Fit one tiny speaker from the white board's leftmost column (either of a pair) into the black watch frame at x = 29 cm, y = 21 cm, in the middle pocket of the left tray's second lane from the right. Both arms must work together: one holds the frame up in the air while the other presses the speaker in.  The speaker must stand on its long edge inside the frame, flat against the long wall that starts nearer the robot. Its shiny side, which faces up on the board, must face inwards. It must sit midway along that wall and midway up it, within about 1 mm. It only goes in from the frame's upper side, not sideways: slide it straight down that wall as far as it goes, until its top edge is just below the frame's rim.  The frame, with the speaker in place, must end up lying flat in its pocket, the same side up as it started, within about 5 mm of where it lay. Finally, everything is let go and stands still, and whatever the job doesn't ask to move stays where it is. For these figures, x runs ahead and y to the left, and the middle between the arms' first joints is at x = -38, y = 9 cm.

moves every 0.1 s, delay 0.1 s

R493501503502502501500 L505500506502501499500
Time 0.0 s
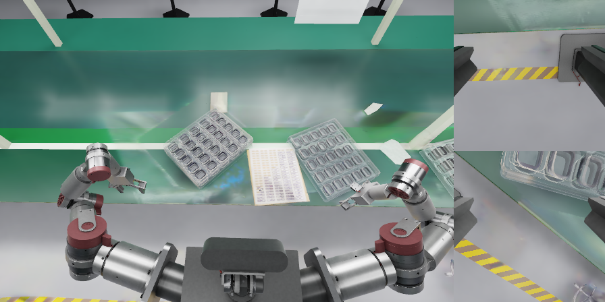C560 R625766345501595530578480560083e669722308 L391767352500600497600500495082e353719329

R487502507503503502500 L511501510503503499500
R473503514506505503500 L520500519505505498500e500489506
R463504519508508505500e478505526 L529500527507507497500e501487509
R448505525511509507500e466508532 L536499538510508496500
R441505530513510507500 L544499545513509495500
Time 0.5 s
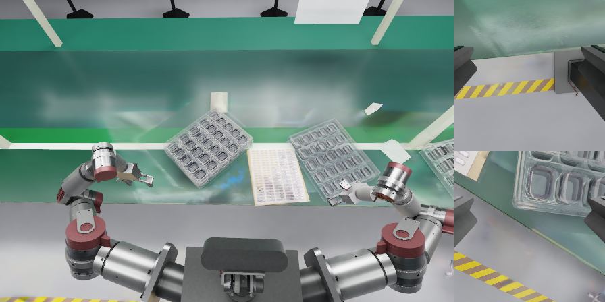C560 R612768352500592539585480548083e660726315 L401766362505600507599496488082e354717332

R433507528514510508467 L549499548514510494469
R431510525515511508467 L550500548513511494469
R431513519515512508476 L550501548513511494478
R431516513514512508494 L551502548514510494495
R431520507514511508500 L551503548515510494500
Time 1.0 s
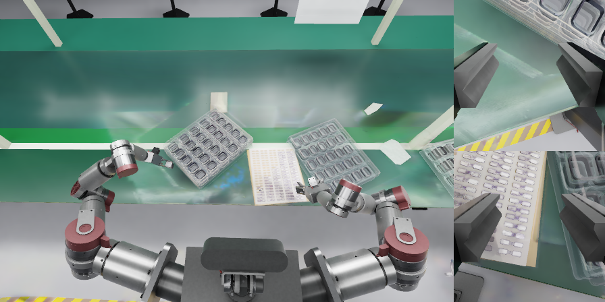C560 R580773366500578563596483520050e631738326 L427765387520593530594490469051e364720337

R431523502514511508500e436531475 L551505548515511494500
R433525497514511507500e438532463 L550508547514512493500
R435527492513511507500 L550510546515512493500
R445523492511509506500 L550512546515511493500
R455518494509507504500e458513460 L551514546515512493500
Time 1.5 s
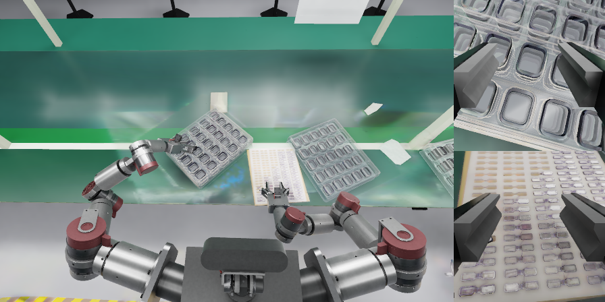C560 R547785368506560580600496495050e600750315 L453766414539578549584491447051e372726337

R470513497507505502500e472511465 L549514544515512493500
R481511495504503501500 L547513542515511493500
R492505498 L540512534512509494500
R498502500 L534510527510508495500
R502501502e503507485 L524507517506506497500
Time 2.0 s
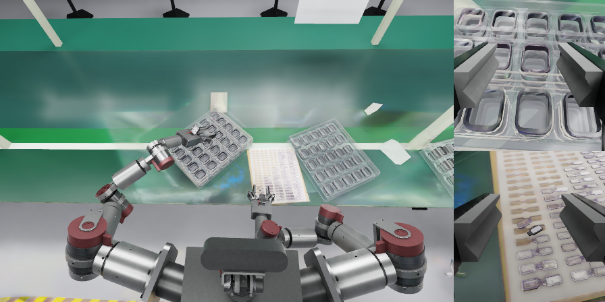C560 R535789367510553584599501487050e587753303 L475771436558557558572498430051e381731337

R503501502e504508482 L517505510503503498500
R504504500 L510503504
R503503501 L505503499
R502500502 L502502498
L502502498
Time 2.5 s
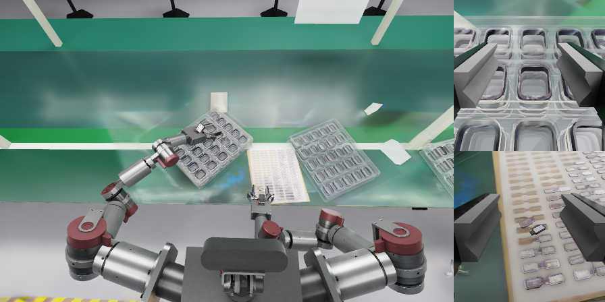C560 R534789367510553584599501488050e588755299 L481772440562553559569499428051e386731338

L502503498
L502503498
L501502498
hold
hold
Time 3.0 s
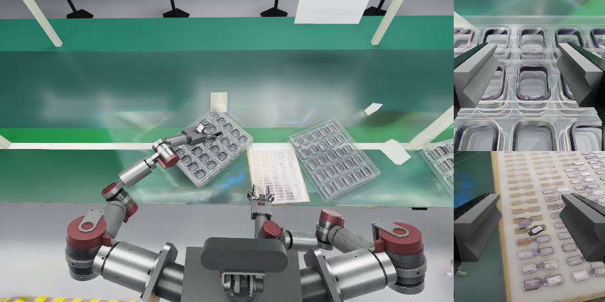C560 R535789367510553584599501488050e589755299 L481772440562553558569500428051e386731338

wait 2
R500502501500496500474 L501504500500500500460
R501503501500492501474 L503509500500501500460
R504506503501485500482 L505512500500501500468
R505509504501480500500e559512498 L505512500500500500487
R508511504501479500500e567509495 L504512499
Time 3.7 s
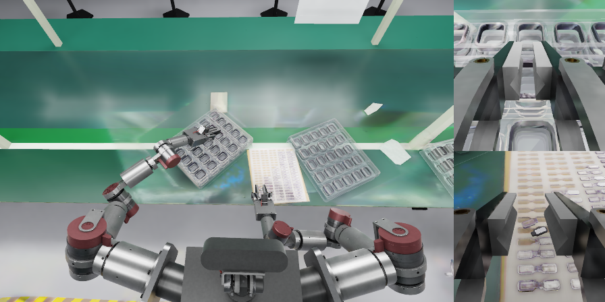C560 R534790368495552585600501505024e600757301 L482776440562553558568500427007e387732338

R510513503501480500500 L504512499
R510511503502481499500 L503512499
R509508504502483499500e556491500 L502511499
R507509504501491500500e534498489 L501510499
R507512502499498500500 L500510500
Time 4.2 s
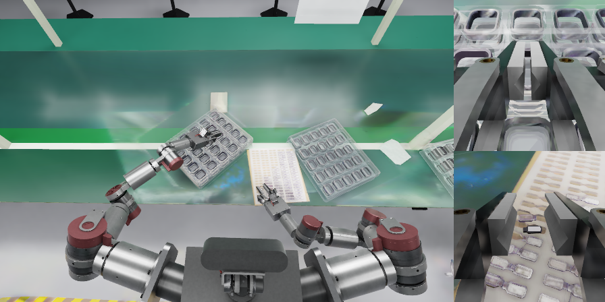C560 R536794369467549580592500538024e628757300 L484782440562553558568500427004e389734337

R502508499 L500506500500501500514
Re502502494 L500502500500501499514
Re501502494 L500500500500500499510
L500500500500499500508
L500500499500500500508
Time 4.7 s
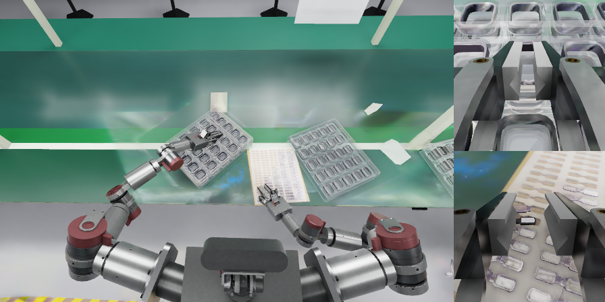C560 R537797369465550579592501540024e632758297 L484784440563552558568500427009e390734337

L500501499500500500508
L500500500499500500508
L500500500500500501508
L500500500500499500508
L500500500500500500508
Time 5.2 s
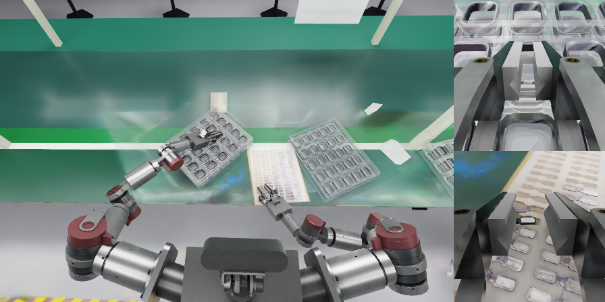C560 R537797369465550579592501540024e632758297 L484784440562553558568500427009e390734337

L500500500500500500508
L500499500500500500508
L500500500500500500508
L500500500500500500508
L500500500500500500508
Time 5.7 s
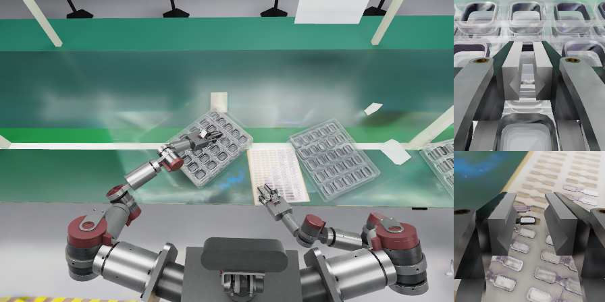C560 R537797369465550579592501540024e632758297 L484784440562553558568500427009e390734336

R499501499500498500500 L500493500500500500508
R499502499500496500500 L501487500500500500508
R500504499500497500500 L508489492500500500508
R500505499500497500500e507502487 L515493485500500500508
R499506499e504504484 L518499481501501500508
R501509498 L518501481501501500508
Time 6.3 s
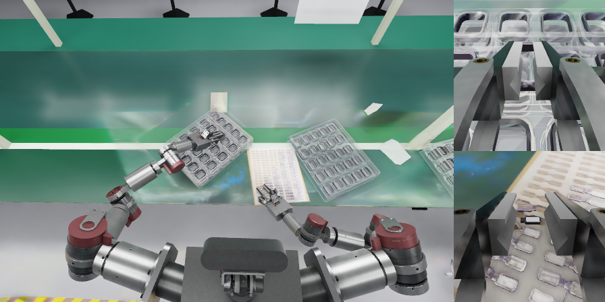C560 R536798368461550578590500544024e634757295 L487780436562553558568500427009e390735336

R500504498 L511505488500500500508
L505507495500500500508
L501505499500500500508
Re500502494 L500502500500500500508
Re500502494 L500500500500500500496
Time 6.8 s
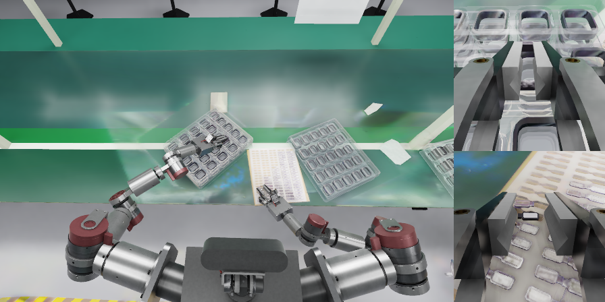C560 R536799369461549578590500544024e635758293 L491781431563552558568500427009e391738333

R500502499
hold
L500500500500500500505
L500500500500500500505
L500500500500500500505
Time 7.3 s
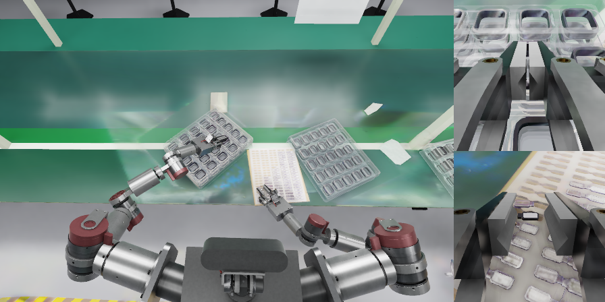C560 R536799369461549578590501544024e635758292 L491781431562552558568500427002e391738333

L500500500500500500505
R500500500 L500500500500500500505
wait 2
R500499499 L500494500
R501497498 L500488500
R501499498 L501489501502500498540
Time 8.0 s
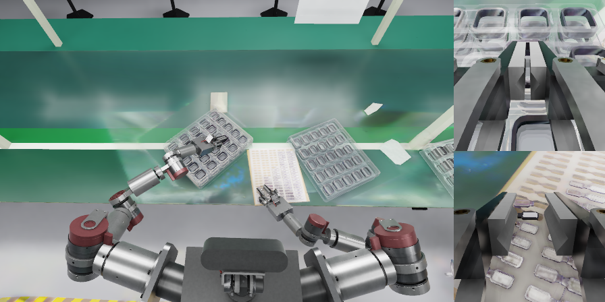C560 R536799368461549578590501544024e635758292 L491781431562553558568500427003e391738333

R500501499 L500493502503500497540
R500502500 L500498501504500496534
R499502500e499502492 L501500501505500495515
Re499502492 L501502500504500495505
L501502500504500496500
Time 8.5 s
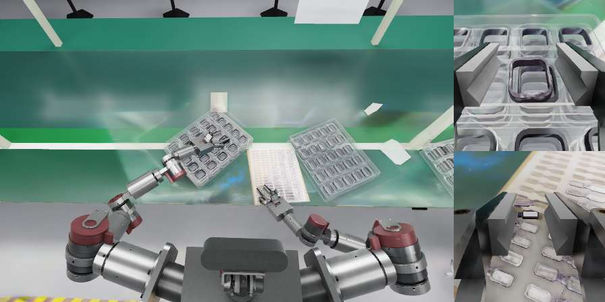C560 R536799368461549578590500545024e635758291 L492777432566544561568500427048e390741330

L500501501502500498500
L500502500
hold
hold
hold
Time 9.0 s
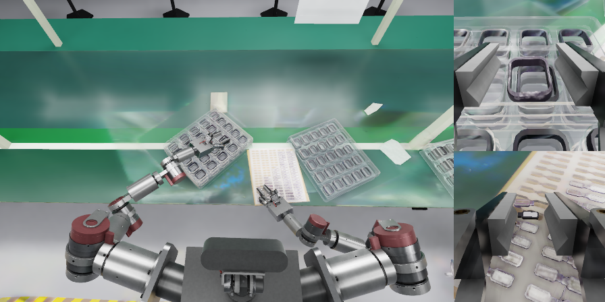C560 R536799368461549578590500544024e635759290 L492778432567541562568500427048e390742328

hold
R501501499500500500487
R501502499500500500487
R501501498500500500490
R500502498
hold
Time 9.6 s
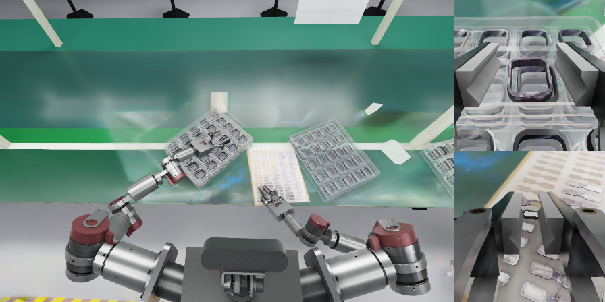C560 R537799368462549578590500544013e635758290 L492778432567541562568500427048e390742328

hold
R500496499502497501500
R500492498504495503500
R502491499505494503500
R501491500505494502500
R502495501503497501500
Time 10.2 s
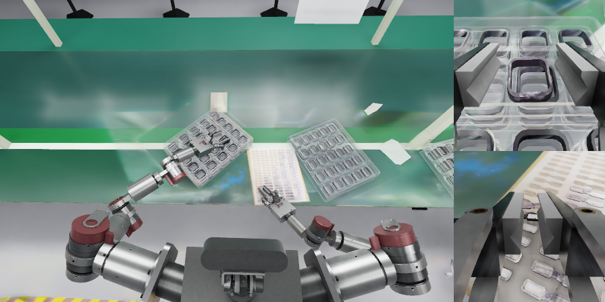C560 R537797367455544577587501550012e640757289 L492778432567541562568500427048e390742328

R501498501e503500494
Re500501494
hold
hold
hold
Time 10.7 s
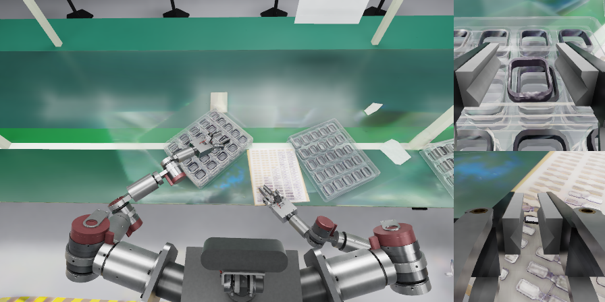C560 R537796367453542577586501552012e642756288 L492778432567541562568500427048e390742328

R500500501499501499512
R499501501498503498512
R498501500497505498509
R498502500496506498500
R498502500496505499500
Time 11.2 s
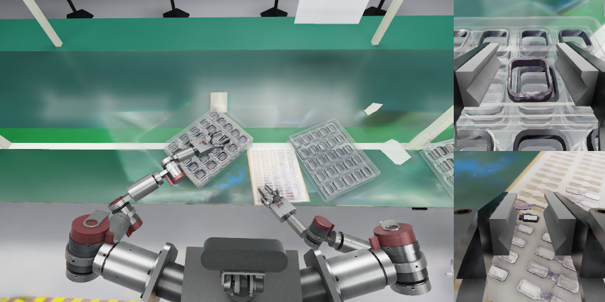C560 R537797367458546578588500547023e639758288 L492778432567541562568500427048e390742328

R498501500496504499500
R499500500498502499500
hold
hold
hold
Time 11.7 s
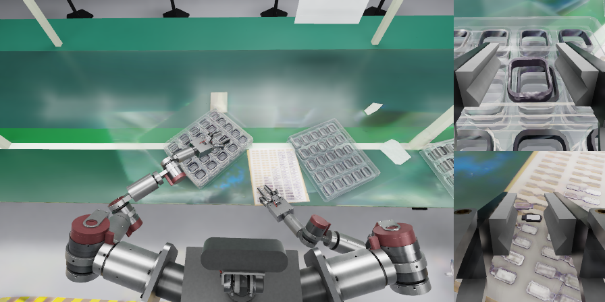C560 R537797367462549578590501543023e634759288 L492778432567541562568500427048e390742328

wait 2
R500502502500502500500
R500503503500503500500
R499503503500503500500
R500504503500504500500
R500505502
R499505500
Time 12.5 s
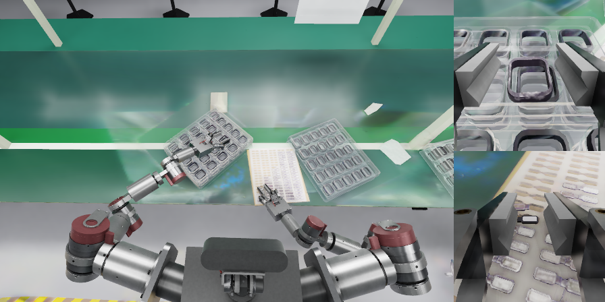C560 R537798369466549580592501538023e630760287 L492778432567541562568500427048e390742328

R500505500
R501505500
R501504499
R500502499
hold
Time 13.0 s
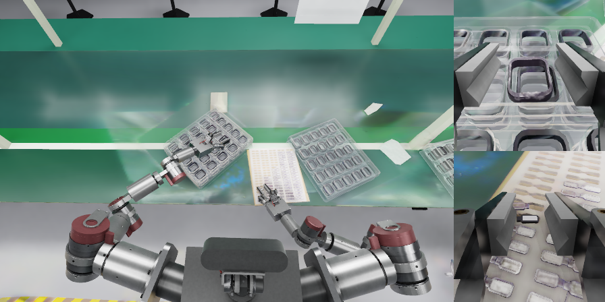C560 R537799370466548581592500538025e630761286 L492778432567541562568500427048e390742328

R500502499
R500502499
hold
R501502499
R501502499
R501502499
hold
R500502499
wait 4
R502500497
R502498496
R502499496
R501502496
R501504497
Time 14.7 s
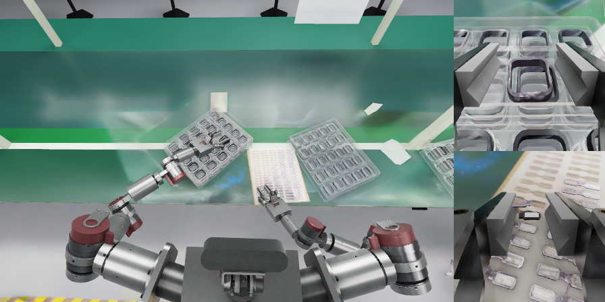C560 R537799368466549581592501538025e630761286 L492778432567541562568500427048e390742328

R501504499
R500503499
R500502499
R501502499
R501502499
R500502499
R500502499
R501502499
R501502499
R500502499
R500502499
R501502499
R501502499
R501502499
R500502499499501500486
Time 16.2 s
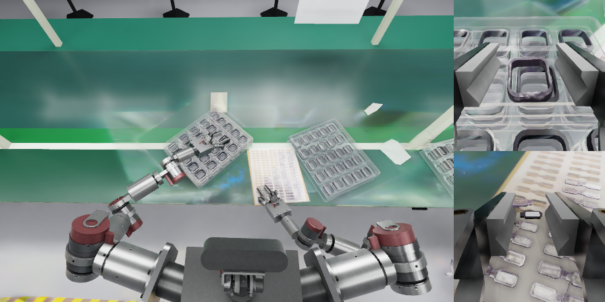C560 R537799368466548581592500538025e630761285 L492778432567541562568500427048e390742328

R500502499499501500486
R501502498499500500490
R501500497
R501501497
R501500498
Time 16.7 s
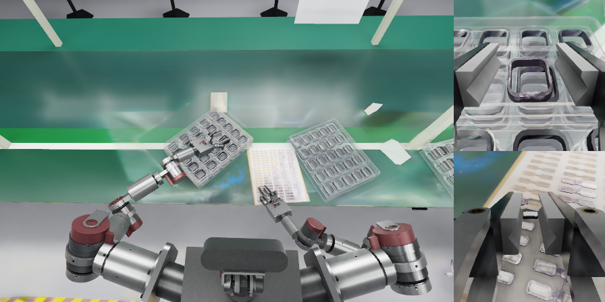C560 R537799368467549581593500538013e630761285 L492778432567541562568500427048e390742328

hold
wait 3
R500497499502498501500
R500492499504495502500
R502491500505494502500
R502491501506494503500
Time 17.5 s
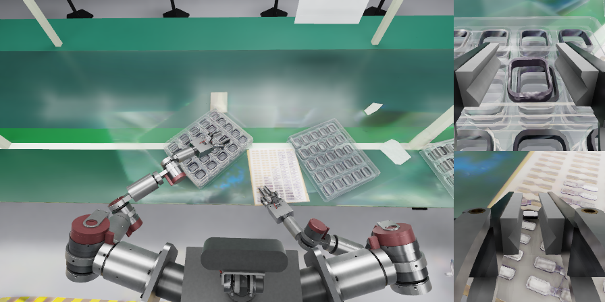C560 R537797367463546581591501542013e634760285 L492778432567541562568500427048e390742328

R502495501504497501500
hold
hold
hold
hold
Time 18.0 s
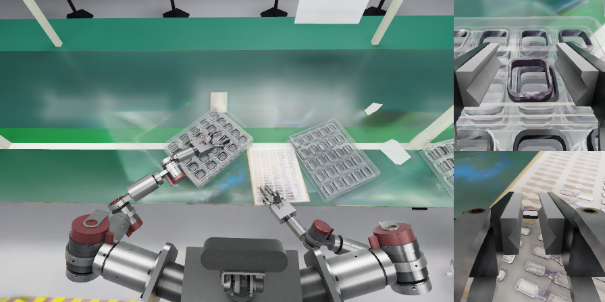C560 R538796367459542581589500545013e638759284 L492778432567541562568500427048e390743328

R493499497 L500504499500499500500
R487500495501501501500 L500509499500497500500
R476499491503501502500 L500512497500497500500
R468499488504501503500 L501511497500497500500
R462499485505501504500 L501507498
R460500484506501503500e460509471 L502503498
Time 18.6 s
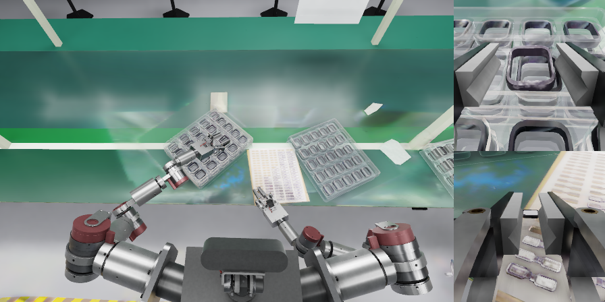C560 R528795364460536584590501543013e628762280 L492781432564540565571500430048e393746324

R460501484508499504500e466506471 L500500499500500500460
R463503483509497506500 L500500500500500500460
R466504485511494505500 L500500500500500500463
R468504487513493505500 L500500500500500500463
R477503491510494504500e482500491 L500500500500500500463
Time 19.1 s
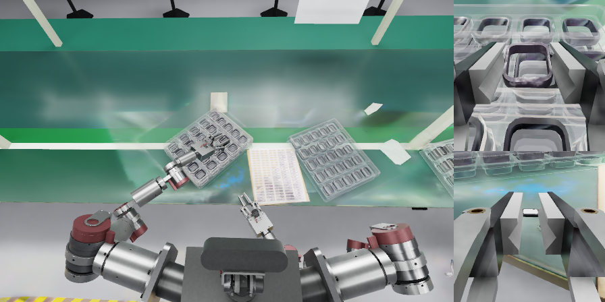C560 R510797358454519587588503547013e613764272 L492782432564541565571500430038e394747324

R484501494507496502500e485499487
R493505496 L500492500
R497505498 L499484500
R499503500500500500510 L500481501
R500500500500500500510e496499485 L500482501
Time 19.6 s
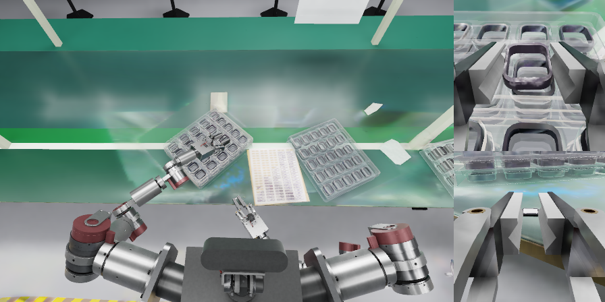C560 R505799356449510586586501551014e608764270 L492778431564541565571500430038e393746324

R500499500500500500507e497499485 L500490501
R500503498 L499497500
R499502500
R499502501
R500502501
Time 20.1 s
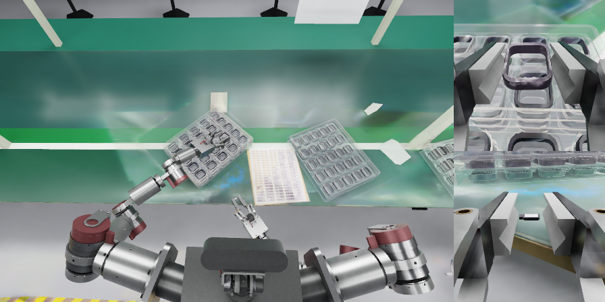C560 R505800356449510586586501551022e606764267 L492774431564541565571500430038e392745325

R500502501e495498489
Re495498488
R500503498
R500502499
hold
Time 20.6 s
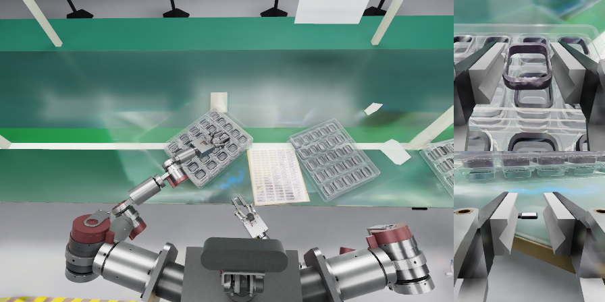C560 R505800356449510586586501551022e605763265 L492774431564541565571500430038e392745325

hold
hold
hold
hold
hold
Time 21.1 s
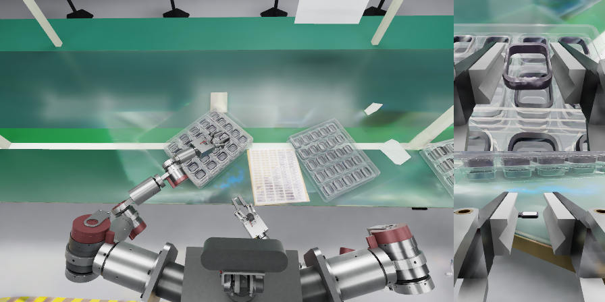C560 R505800356449510586586501551022e605763264 L492774431564541565571500430038e392745325

R500498500
R500496499
R500499499
R501502499
R500502500e497499493
R500502500e496499493
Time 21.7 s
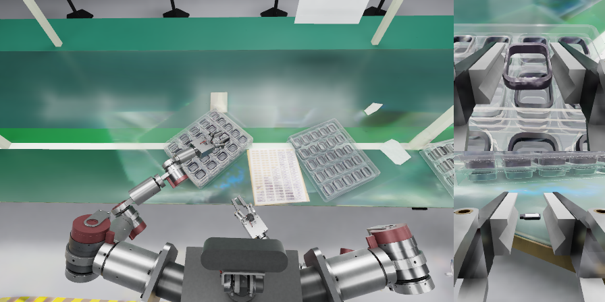C560 R504800356449510586586501551022e605763264 L492774431564541565571500430038e392745325

R500502499500500499488
R500500499500500500488
R500500500500500500491
hold
hold
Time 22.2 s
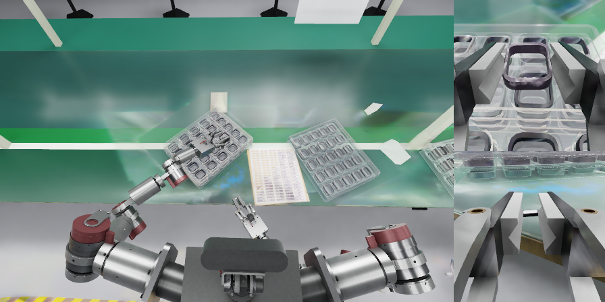C560 R505800356449510586586501551013e604763262 L492774431564541565571500430038e393746325

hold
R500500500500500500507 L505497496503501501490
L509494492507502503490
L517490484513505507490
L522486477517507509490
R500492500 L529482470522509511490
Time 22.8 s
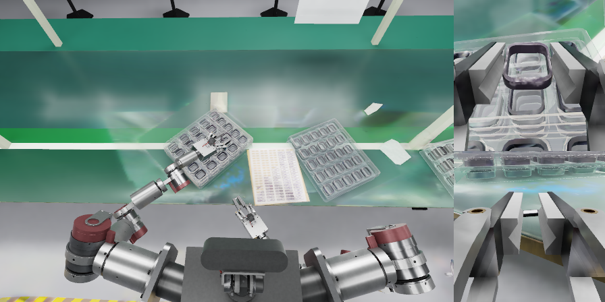C560 R505800356449510586586501551013e604763261 L496771427564536568567515428038e394748321

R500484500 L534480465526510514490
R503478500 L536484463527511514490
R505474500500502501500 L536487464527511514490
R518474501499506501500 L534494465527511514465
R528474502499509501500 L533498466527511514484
